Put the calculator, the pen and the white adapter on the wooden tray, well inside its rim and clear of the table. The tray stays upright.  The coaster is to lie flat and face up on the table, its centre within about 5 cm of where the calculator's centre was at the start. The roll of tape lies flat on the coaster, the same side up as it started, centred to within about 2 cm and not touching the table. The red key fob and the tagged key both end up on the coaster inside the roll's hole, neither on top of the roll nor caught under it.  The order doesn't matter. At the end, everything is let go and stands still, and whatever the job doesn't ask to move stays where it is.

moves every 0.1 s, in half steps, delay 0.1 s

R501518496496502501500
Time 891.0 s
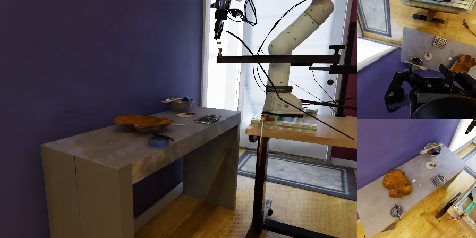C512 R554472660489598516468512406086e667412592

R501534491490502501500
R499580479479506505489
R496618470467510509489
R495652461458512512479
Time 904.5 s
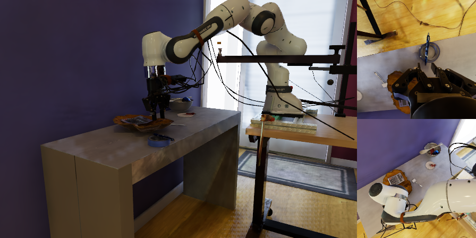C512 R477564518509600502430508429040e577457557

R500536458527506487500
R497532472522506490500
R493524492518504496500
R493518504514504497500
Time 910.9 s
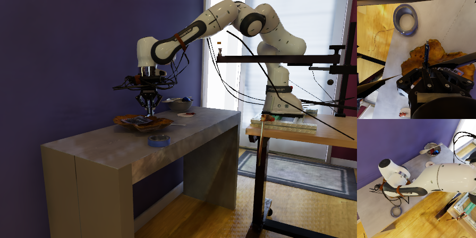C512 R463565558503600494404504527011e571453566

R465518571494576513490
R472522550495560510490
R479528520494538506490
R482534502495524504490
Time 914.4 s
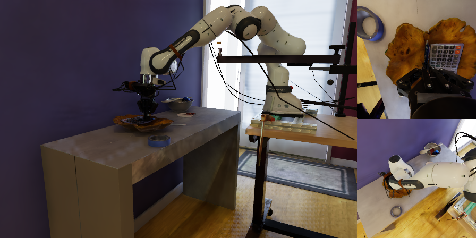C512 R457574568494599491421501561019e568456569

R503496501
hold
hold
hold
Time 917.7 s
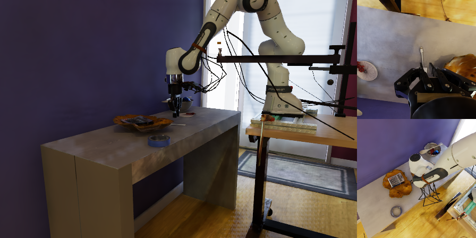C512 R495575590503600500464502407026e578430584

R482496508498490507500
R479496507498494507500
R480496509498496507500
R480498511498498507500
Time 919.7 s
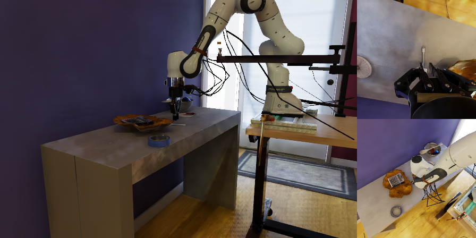C512 R494580591501600500470501405026e575432585

R492542503
R492538501
R492538501
R489532499
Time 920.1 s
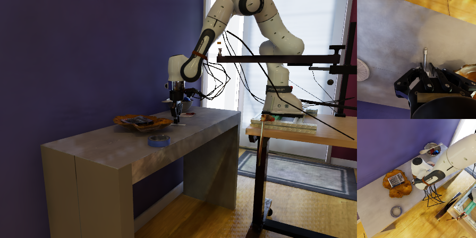C512 R495583591501600501470501404026e574433585

R487526500
R487520500
R487518500
R487518500
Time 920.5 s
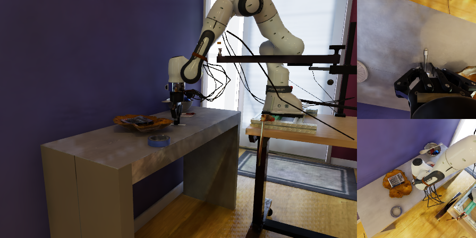C512 R495584591501600500470501404026e573435585

R490516501
R492514501
R496508499
R497504499
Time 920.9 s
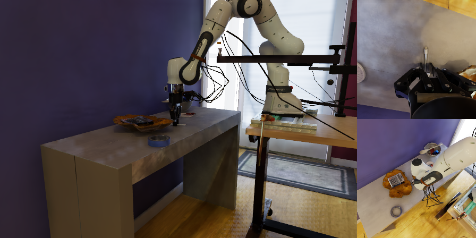C512 R493586591500600500470500405026e572436585

R502504499
R503504501
R504504501500500500474
R504502501500500500474
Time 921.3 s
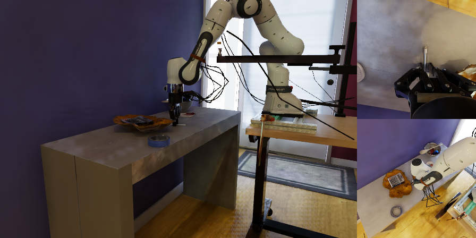C512 R493586591500600500470500405023e572436585

R504504501500500500477
R506504498500500500486
R505504496500500500495
R508498497
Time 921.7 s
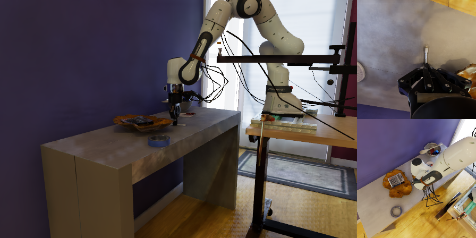C512 R493586592500600500470500405003e572436585

R508498497
R508498497
R508498497
R508498497
R508482497
R508468497
R508444497
R508420497
R497384486497492497497
R494358477494484494496
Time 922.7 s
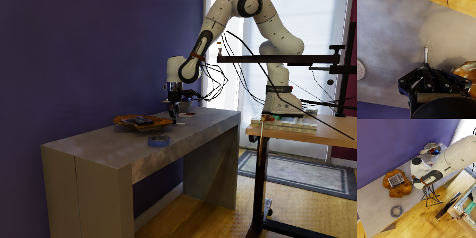C512 R491581591499600499472499404003e573434586

R465366442486472490497
R438386411478460486497
R418430397478454484496
R406470399480452484497
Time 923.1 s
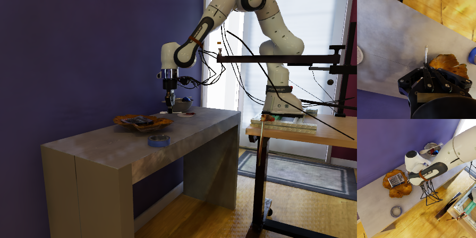C512 R484564577504599489488490401003e575431588

R406512411483454482497
R408540422486456484496
R423556442490464484496
R435560459494470487497
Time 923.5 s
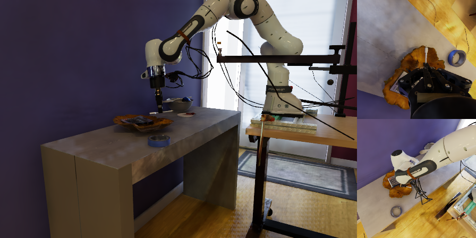C512 R473567563514597480508479403003e567441589

R455554479497480491497
R468544492500488494496
R480530503503494497497
R487520506505496496496
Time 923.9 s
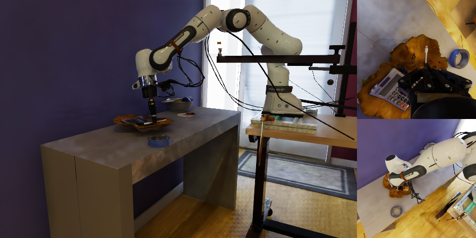C512 R468577559518596478514476404003e560454589

R492504507505496496497
R494494508506496498497
R497488510506496498496
R497484510505496496496
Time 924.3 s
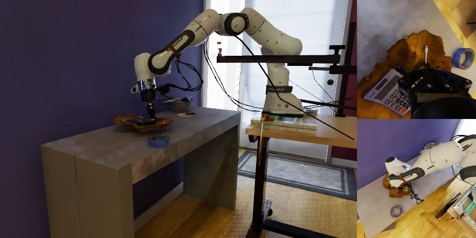C512 R467580559518596479514476404003e559457588

R498484511505496496497
R499484511505498496497
R499488511
R501492508
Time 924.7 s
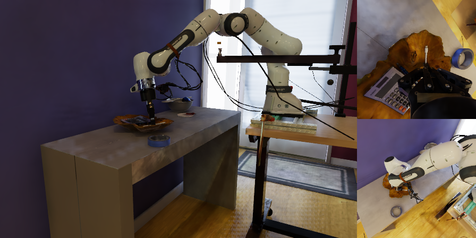C512 R467578559519596480516477404003e559457589

R502496506
hold
hold
hold
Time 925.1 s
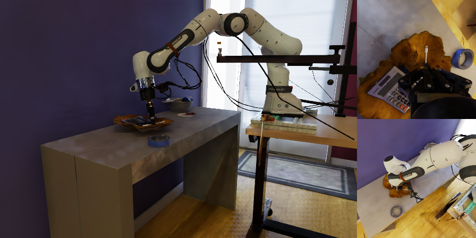C512 R467578560520596481515477404003e558457589

hold
hold
R502498499501500502514
R502498499501498502510
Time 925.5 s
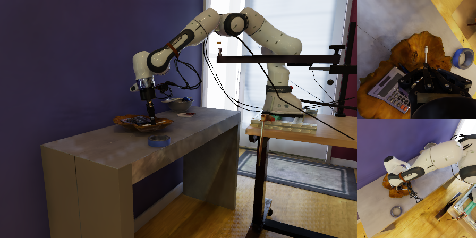C512 R467578560520596481515478404004e558457589

R502498499501498502509
hold
hold
hold
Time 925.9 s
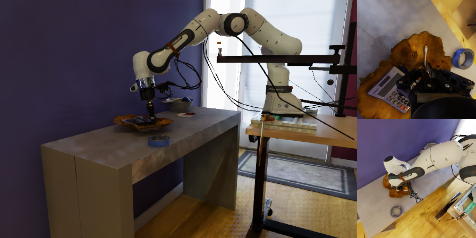C512 R467578560520596481515478404013e559457589

hold
hold
hold
hold
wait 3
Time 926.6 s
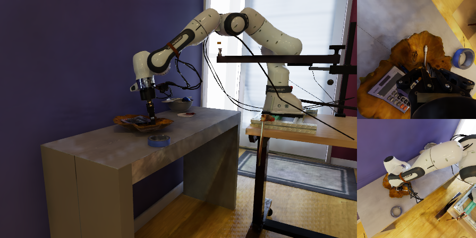C512 R467577560519596481516478404013e559457589

hold
hold
hold
hold
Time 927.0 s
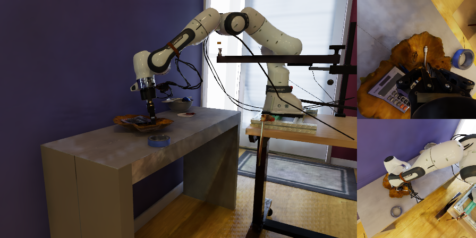C512 R467577560519596481516478404013e559456589

hold
R494486502
R493472504
R491448516499498498500
R492428526501494496500
R516432573506468487508
R537442614511444482508
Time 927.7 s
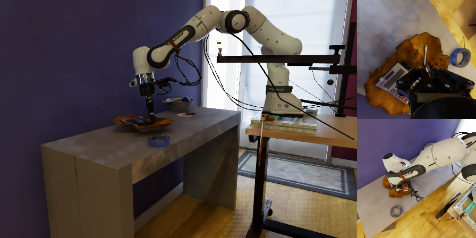C512 R467570564520597484521480404015e560453590

R555464650516426478516
R563482667518418477511
R571496670522414478519
R578502668522412478511
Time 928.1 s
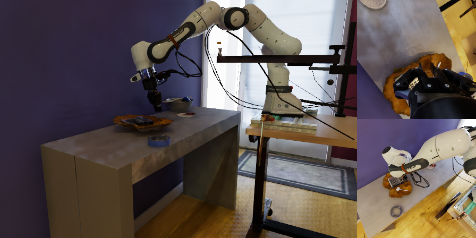C512 R474565589531595506556486418033e561448594

R585504663525410481520
R585504661526410485512
R583506658527410491516
R584506655526410495508
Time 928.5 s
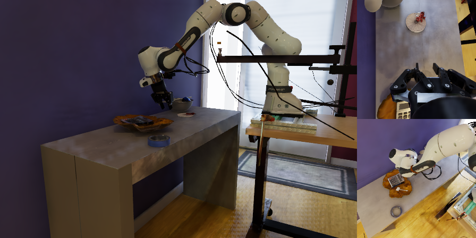C512 R484568616529589536587491451054e565442595

R586508648523412499506
R586508642522416501500
R580508625518424502500
R572508611516432505500
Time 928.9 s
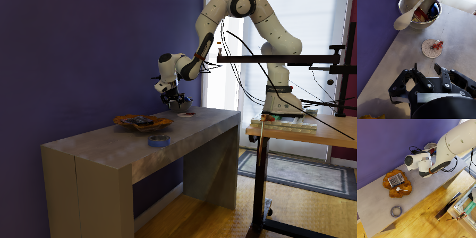C512 R495571641508581558600495494060e571433597

R556506591513442506500
R544506578511452509500
R529506566508460510500
R516506560508466512500
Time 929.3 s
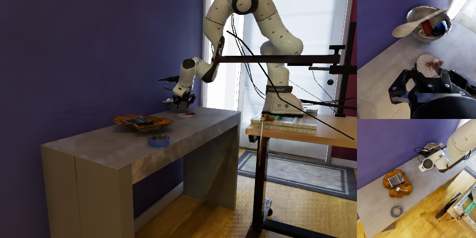C512 R505573655488578562597496525060e574429597

R503506552508474512500
R492508545510480509500
R479508530507488508500
R469506521507494508500
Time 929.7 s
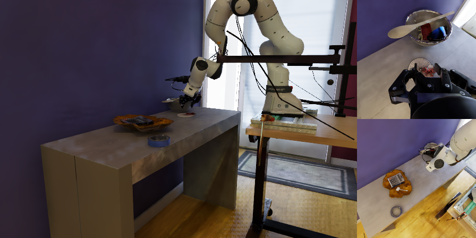C512 R511574661478577560593497537060e574430595

R461502515507498508500
R456500515507500508500
R456498515505500509500
R457498517504500507500
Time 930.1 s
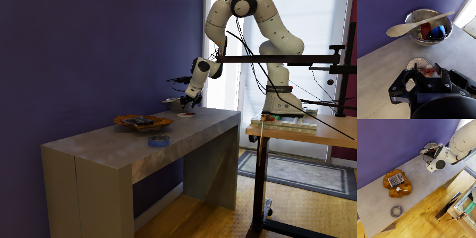C512 R510574661477576561593498538060e573431594

R463498515504500507500
R474500511
R485502505
R494502502
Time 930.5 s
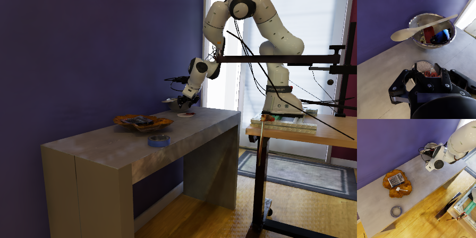C512 R506574663475574562593500538060e571433593

hold
R504498499
R504498499
R504498499
R504498499
R504496499
R504496499
R504496499
R504496499
R504496499
R504496499
R504498499
R504498499
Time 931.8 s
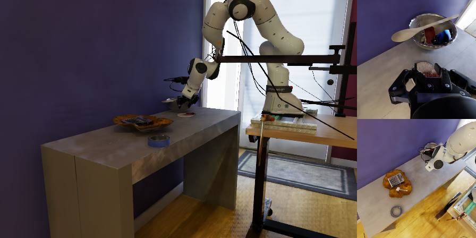C512 R505574663475574562593500537060e571433593

hold
hold
hold
hold
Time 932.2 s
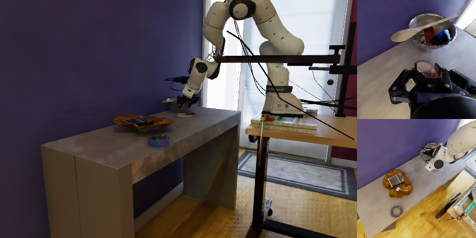C512 R506574663475574562593500537060e571433594

hold
R496508508
R493516515
R488526525
R480536534
R473544539
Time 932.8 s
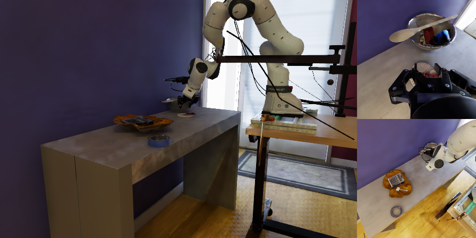C512 R506575665475575562593499538060e570434595

R471552539
R471554533
R472552529
R474546522
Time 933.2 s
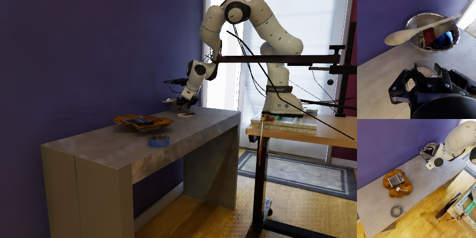C512 R505579671476575562593499537060e567438598

R476542517
R479538513
R480536511
R482530508
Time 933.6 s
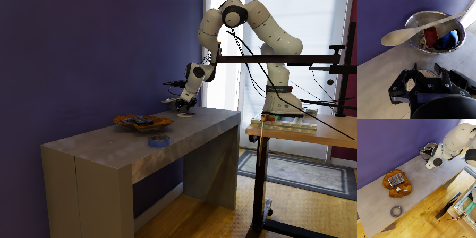C512 R503581673475574562593499538060e564441599

R485526505
R486524503
R488522502
R487522500
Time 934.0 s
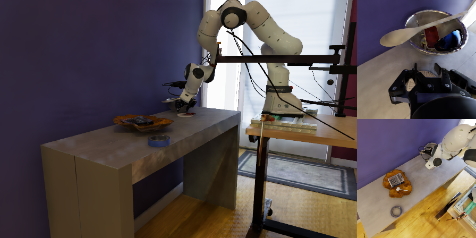C512 R503582674475574562593499538060e563442600

R489522499
R490520501
R494516502
R496508501
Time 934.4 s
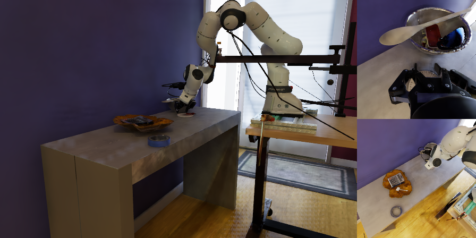C512 R501585673475574562593500538060e562444599

hold
hold
R500494500
R502494499
